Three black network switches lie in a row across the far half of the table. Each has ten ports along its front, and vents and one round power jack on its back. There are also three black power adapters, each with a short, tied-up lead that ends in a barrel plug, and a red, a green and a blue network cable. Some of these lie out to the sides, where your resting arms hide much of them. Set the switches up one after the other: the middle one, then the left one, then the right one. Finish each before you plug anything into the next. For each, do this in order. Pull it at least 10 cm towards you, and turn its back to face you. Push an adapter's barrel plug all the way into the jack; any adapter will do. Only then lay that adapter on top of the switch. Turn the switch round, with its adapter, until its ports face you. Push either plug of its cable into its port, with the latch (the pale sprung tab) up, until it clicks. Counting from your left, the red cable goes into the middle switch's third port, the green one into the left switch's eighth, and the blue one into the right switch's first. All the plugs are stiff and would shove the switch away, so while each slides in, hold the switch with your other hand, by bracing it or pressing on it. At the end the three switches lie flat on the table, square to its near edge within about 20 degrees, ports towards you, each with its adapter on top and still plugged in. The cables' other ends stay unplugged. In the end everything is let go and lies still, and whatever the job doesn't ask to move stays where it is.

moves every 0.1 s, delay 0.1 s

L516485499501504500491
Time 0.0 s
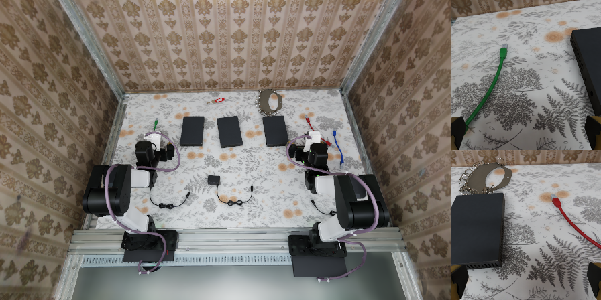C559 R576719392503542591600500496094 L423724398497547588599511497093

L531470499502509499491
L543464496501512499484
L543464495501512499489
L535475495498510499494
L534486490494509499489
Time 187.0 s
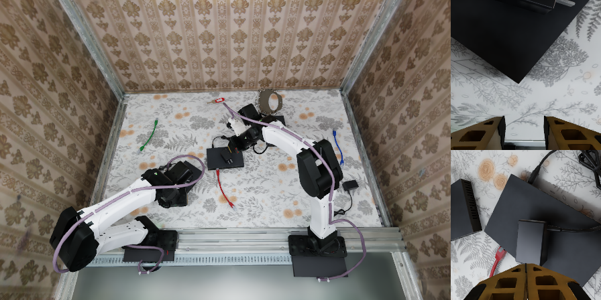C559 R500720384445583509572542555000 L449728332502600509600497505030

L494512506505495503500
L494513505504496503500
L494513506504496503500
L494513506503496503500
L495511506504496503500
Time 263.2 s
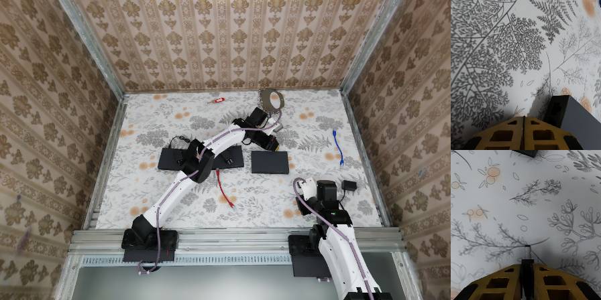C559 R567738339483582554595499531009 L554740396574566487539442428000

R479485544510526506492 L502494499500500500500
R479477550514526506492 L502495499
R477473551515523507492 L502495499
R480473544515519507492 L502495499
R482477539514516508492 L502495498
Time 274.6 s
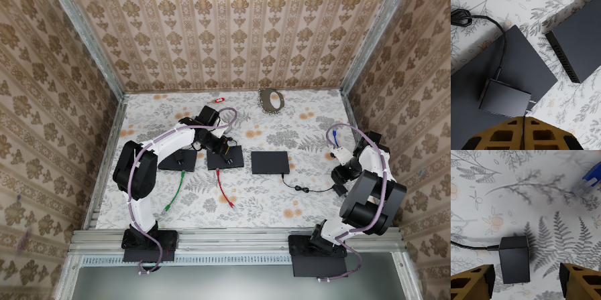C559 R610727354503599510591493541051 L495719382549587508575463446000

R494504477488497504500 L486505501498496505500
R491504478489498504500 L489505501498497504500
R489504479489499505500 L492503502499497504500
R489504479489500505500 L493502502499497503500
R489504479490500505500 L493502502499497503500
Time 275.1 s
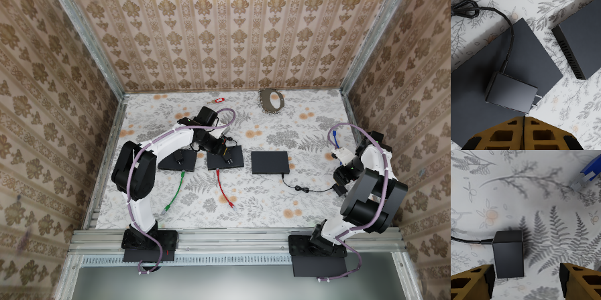C559 R611727353504600508590493543052 L493720382547588508577463447000

R489505479490500505500 L493502502499498503500
R489504481491500504500 L494502502500498503500
R491504484492500504500 L496501502
R493503487494500503500 L498500502
R494503491496500502500
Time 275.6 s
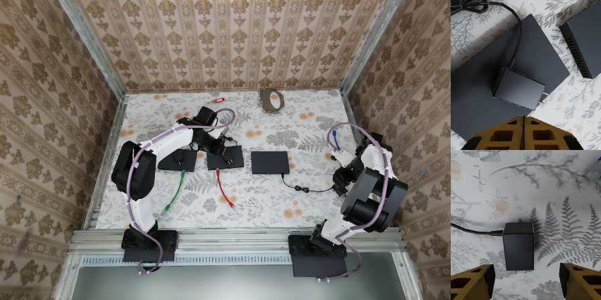C559 R610728350501600501590499543052 L491720382545589508579465449000

R497502495
R498501497
R498501499 L501499501
R499501499 L501499501
L501499501
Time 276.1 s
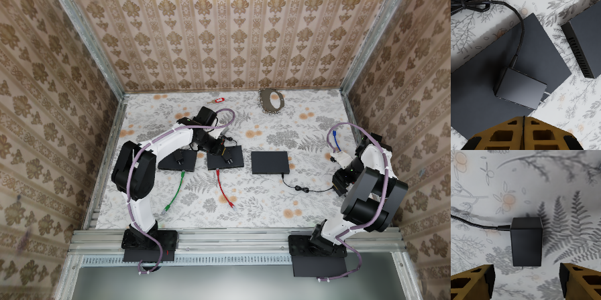C559 R609728348500600499590501543052 L491721382544589508579466449000

L501499501
L501499501
L501499501
L501499501
L501499501
L501499501
L501499501
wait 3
R502509496
R504516493
R506518493
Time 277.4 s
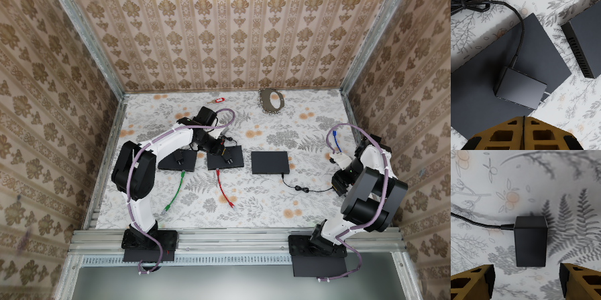C559 R608730346499600497590503543052 L491721382544589509579466449000

R509515500503500498500
R510513505504499498500
R509513506504499498500
R508511506503499498500
R507511506503499498500
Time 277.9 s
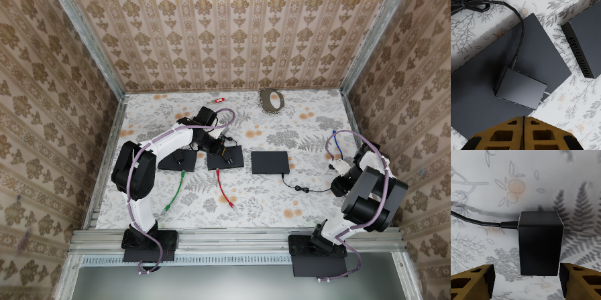C559 R609735343498600496590503543052 L491721382544589509579466449000

R506511507503500499500
R506512506
R506512506
R505510506
R505507506
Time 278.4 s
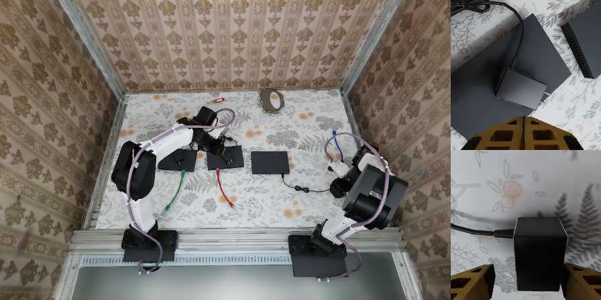C559 R609739343498600497590503543052 L491720382544589509579466449000

R505505506
R504503506
R504503505
R504503505
R504503504
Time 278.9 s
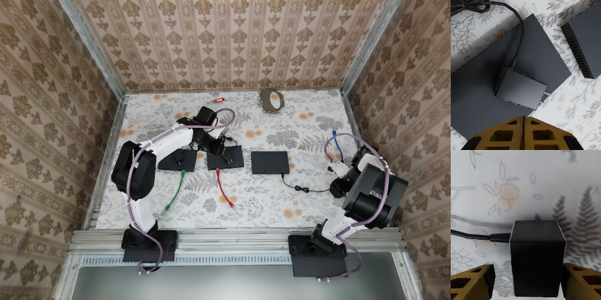C559 R609740344499600497590502543052 L491720382544589509579466449000

R503502504
R503501503
R501501502
hold
hold
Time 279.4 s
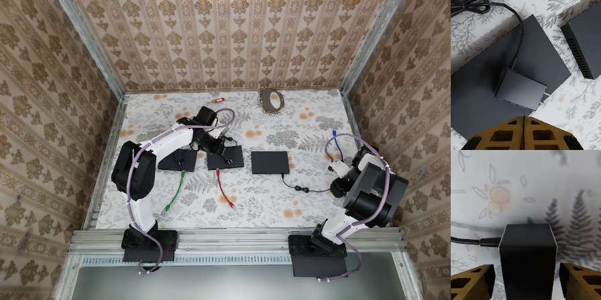C559 R610740344500600498590501543052 L491720382544589509579466449000

hold
hold
R499500500500500500468
R500500500500500500468
R500500500500500500483
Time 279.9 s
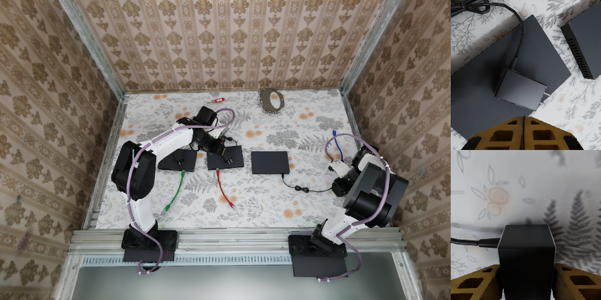C559 R610740345500600499590501543035 L491720382544589509579466449000

R500500500500500500489
R500500500500500500489
R500500500500500500489
R504478506503500498490
R508456512507500495490
R501446515507498495490
R493442517508497495490
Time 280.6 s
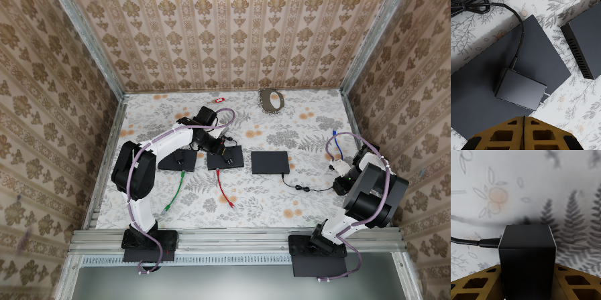C559 R611737346501600500590499543032 L491720382544589509579466449000

R476457515504495498490
R461473513501493500490
R461482510499494501490
R462485511500496501490
R463486514500497501490
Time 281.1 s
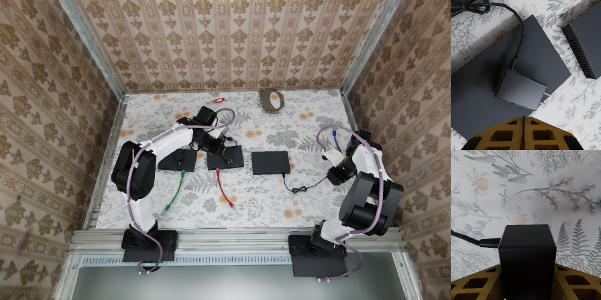C559 R602727353502600504585496553032 L491720382544589509579466449000

R459487517501496500490
R458488519500495500490
R458492518499496501490
R459495517498497501490
R459496517498497501490
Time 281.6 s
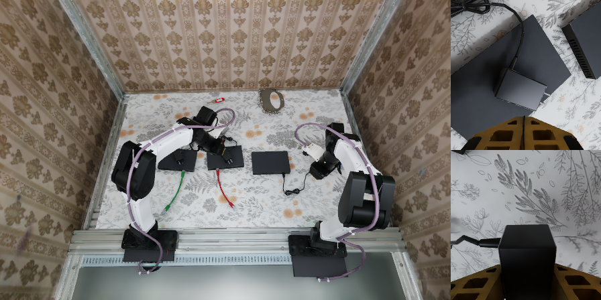C559 R585727359501600504578497563032 L491720382544589509579466449000

R458494517499496500490
R458493518499496500490
R458492518500496500490
R459492518500496500490
R459491517500496500490
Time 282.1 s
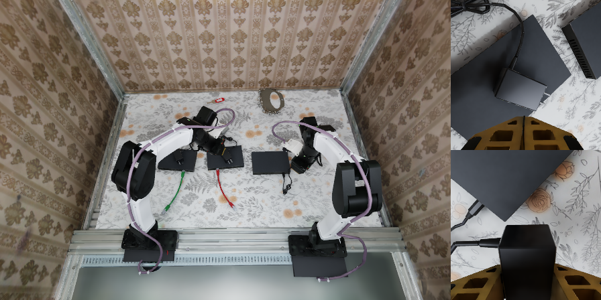C559 R568728367500600503570498571032 L491720382544589509579466449000

R459491517500495500490
R458491517500495500490
R460492515499495500490
R461494514499495499490
R465495512499496499490
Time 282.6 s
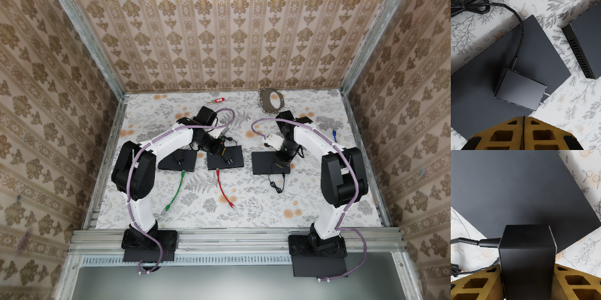C559 R552728374499600503562499579032 L491720382544589509579466449000

R469496509499497499490
R479495506
R488499501
R493503498499501499490
R494506497
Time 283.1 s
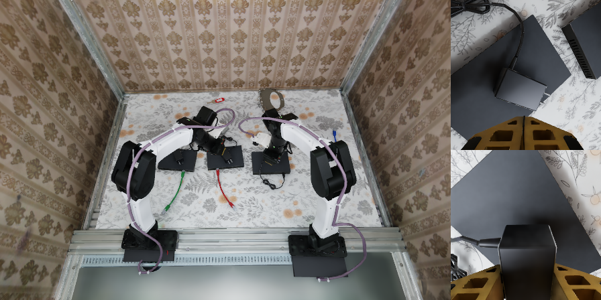C559 R543729377499600502557499582032 L491720382544589509579466449000

R494509497498500499490
R494509497
R495509498
R496508498500501499490
R496508498
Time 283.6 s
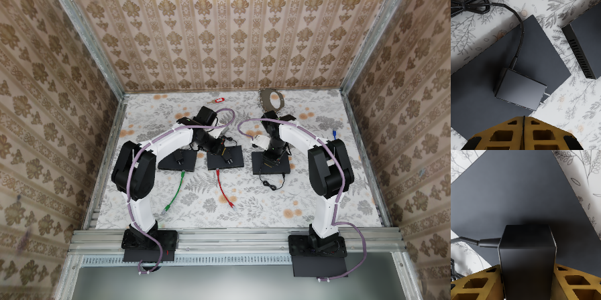C559 R543732376500600499557501582032 L491720382544589509579466449000

R495507498
R495505499
R495502500
R495501502
R495501501
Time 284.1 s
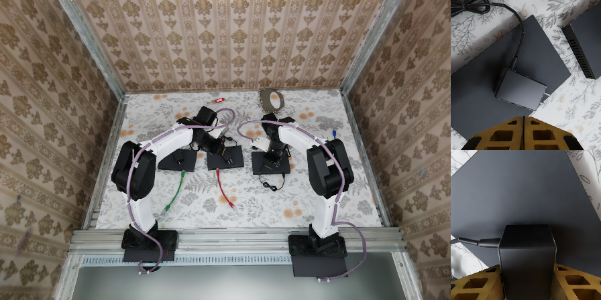C559 R543734375500600498557501582032 L491720382544589509579466449000

R495500501
R495500500
R496500500
hold
hold
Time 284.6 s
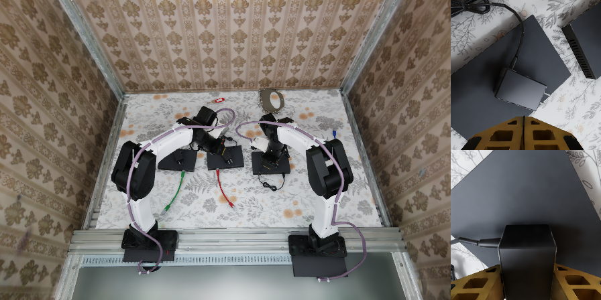C559 R542734375500600499557501582032 L491720382544589509579466449000

hold
hold
hold
R500500501499500500525
R500500501499500500525
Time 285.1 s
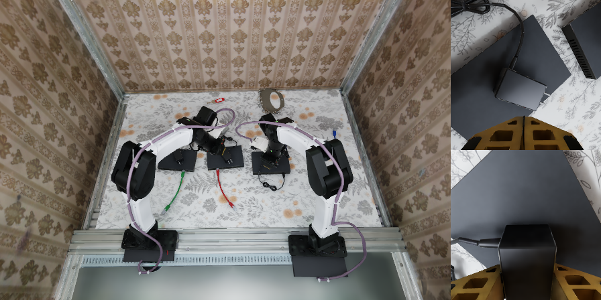C559 R542734375500600499558500582035 L491720382544589509579466449000

R500500501499500500517
R500498501
R500497501
R500497501
R500498501
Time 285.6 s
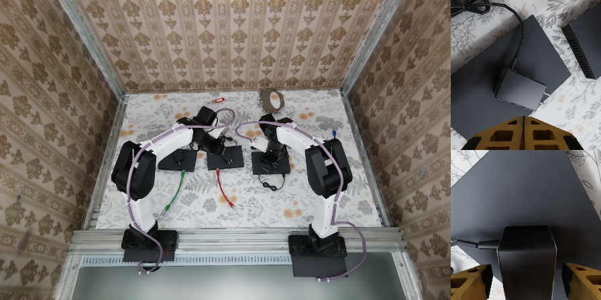C559 R542735375501600499558501582055 L491720382544589509579466449000

hold
R501500498
R502500497
R502500497
R501500497
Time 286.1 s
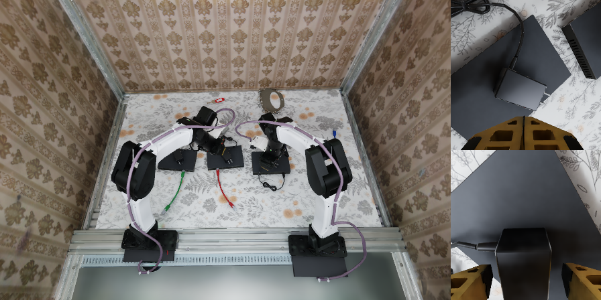C559 R542734376500600500558500582055 L491720382544589509579466449000

R501500498
hold
hold
hold
hold
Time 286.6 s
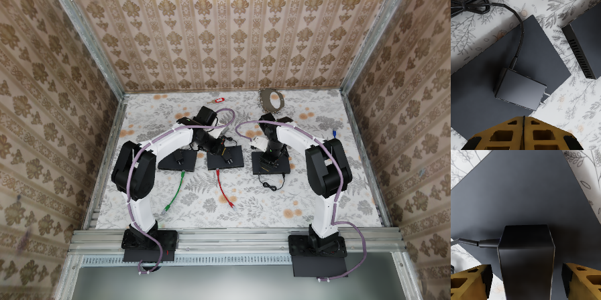C559 R542734375501600499558501582055 L491720382544589509579466449000

R498486503503499501500 L499500500
R497471507505499502500 L497499499
R496458510508499503500 L496499499500499501500
R497461509507500503500 L495499499
R496462503507496502500 L493499498
R495463499506492501500 L491498497499498502500
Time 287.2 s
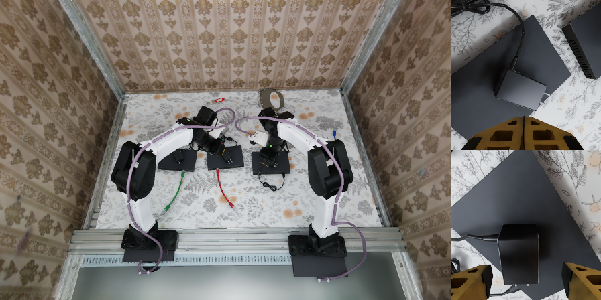C559 R541727378499600502558499582055 L491720382544589509579466449000

R494472494504486500500 L488498496499498502500
R492478490504481499500 L487498494499498503500
R490487486503477497495 L485499493499497504500
R490492485503475497495 L484502491498497505500
R491494485503474496494 L482505489497497506500
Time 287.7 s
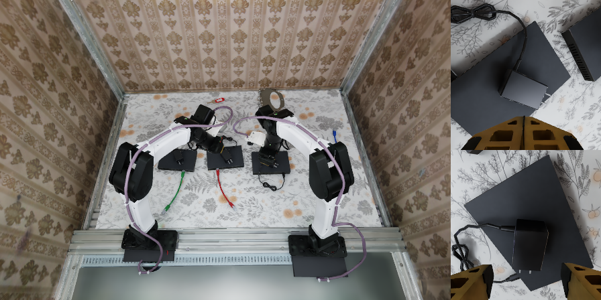C559 R538723376500600502543498590053 L490718383545588512579466449000

R493495486503474496500 L480507488497497506500
R493494488504474496500 L478508488497497507500
R492493489504474497500 L478508489497496507500
R491493490505474497495 L479507490497496507500
R491493492505473498495 L479507490497497507500
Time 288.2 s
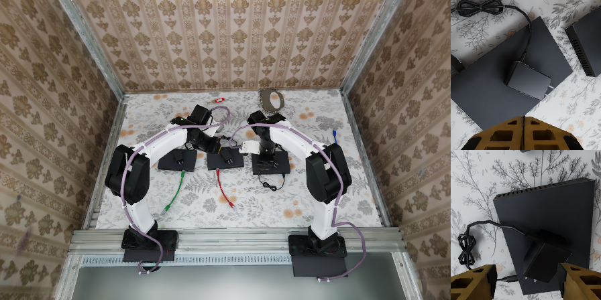C559 R533724372503600502514498599047 L487717382544589512581467451000

R490493492506473498495 L479508489497497508500
R490493494506473498500 L479507489497497508500
R489493495507473498500 L479508488497497508500
R488493496507473499500 L479508488497496507500
R488493497507474499495 L478508488497496507500
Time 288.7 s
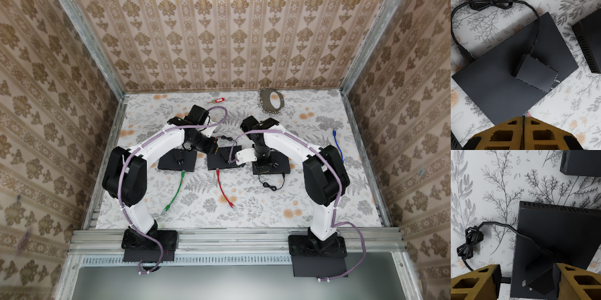C559 R529725368507600503482499598042 L484716381542590513582469453000

R487493497508474500495 L478507489497497508500
R487493498508474500495 L479507490497497508500
R486494497507473500500 L479507489497497508500
R486494498507473500500 L479507489497497507500
R487496497507473500500 L478507488497497507500
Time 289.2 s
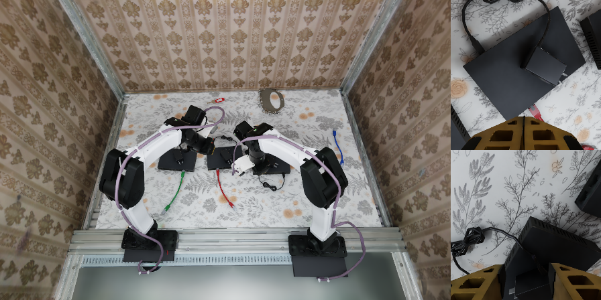C559 R525726365508600506453498588035 L480715381540591514584470455000

R489502497506476499495 L478508488497497508500
R490506498505478499495 L479508488497497508500
R492503501505484500500 L482509489497497507500
R495506503504490500500 L483509489497498507500
R498509503503494500500 L483509489497498507500
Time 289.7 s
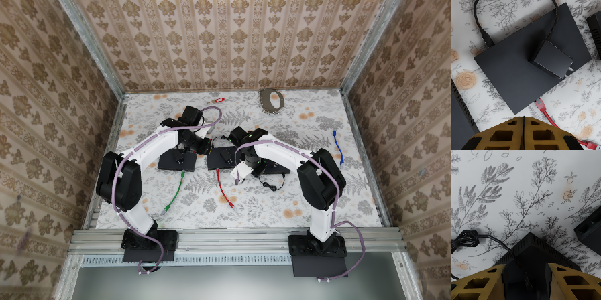C559 R522728363508599509432499574031 L477715380538591515586472457000

R499512502502496499500 L484509490497498507500
R500514501502497499500 L484509490497498506500
R500515501 L485509490497498506500
R500516501501498499500 L485509490496498506500
R500516502 L486508490497498506500
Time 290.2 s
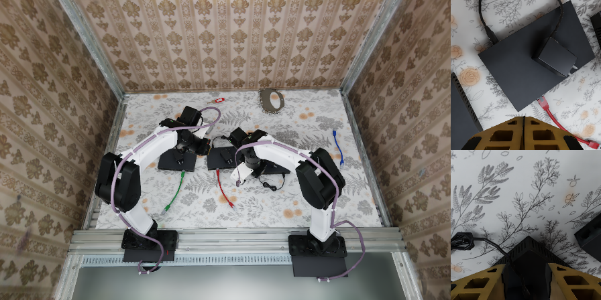C559 R522730363508599509430499572031 L476715380537592516586473457000

R500514502501498499500 L486508490497498506500
R500511501 L487508490497498506500
R500508501 L487509490497499506500
R500507501 L487509490497499506500
R501507501 L487509490497499506500
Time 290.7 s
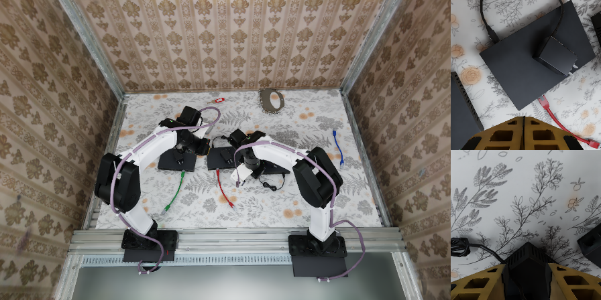C559 R521732363508599508430500571031 L476715379536592516587473458000

R501507500 L489508492497499505500
R501505500 L493504496498499503500
R500503501 L496502498
L498501499
hold
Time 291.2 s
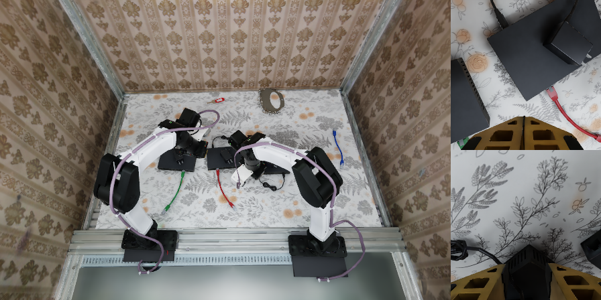C559 R522734363509599510429499571031 L473717377532594514588476460000

hold
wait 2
R500506500
R501511500499501499500
R501512501
R501511502
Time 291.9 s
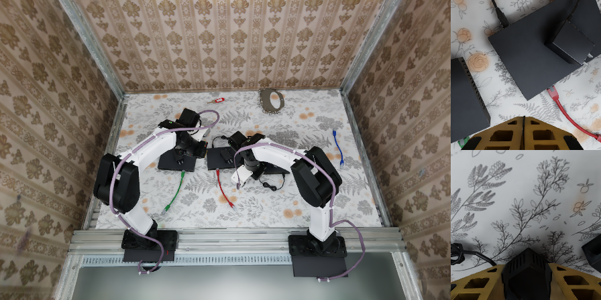C559 R522736363509599509429500570031 L472717377531594514588476460000

R500509502
R500508503
R501507503
R501507503
R501507503
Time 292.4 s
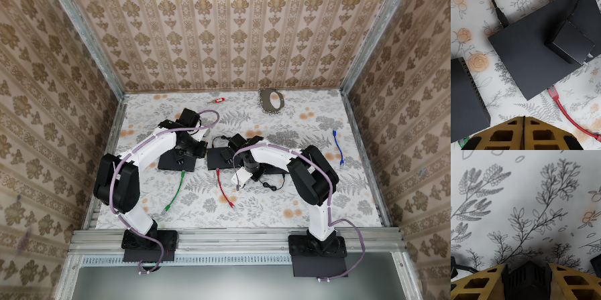C559 R522740363510599509429501570031 L472717377531594514588476460000

R501507503
R502505503
R502502502
R502500502
R502500502
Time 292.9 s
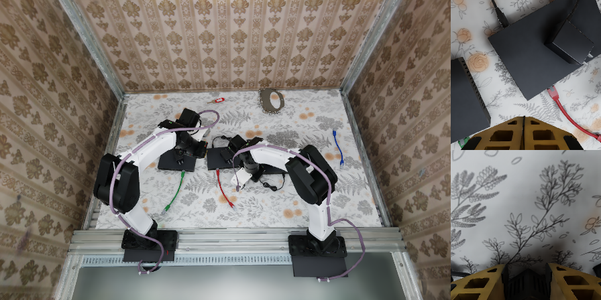C559 R522742363510599509429500570031 L472717377531594514588476460000

R502500502
R502500502
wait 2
R498496506501502501500
R496491512502504502500
R496491517502507501500
R497490521503509501500
R500491524502513500500
R502492526502516500500
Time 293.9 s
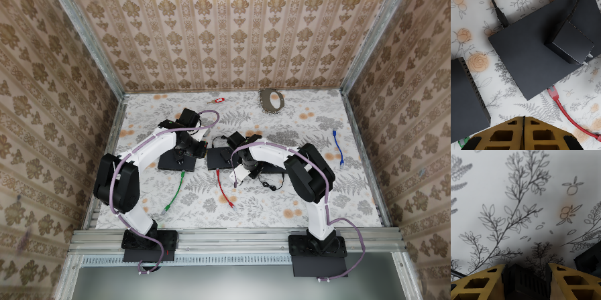C559 R520741368508599511431498573031 L472717377531594514588476460000

R503492531502519500500
R504493535503521500500
R506494534502522500500
R508494532501522500500
R510494528500522501500
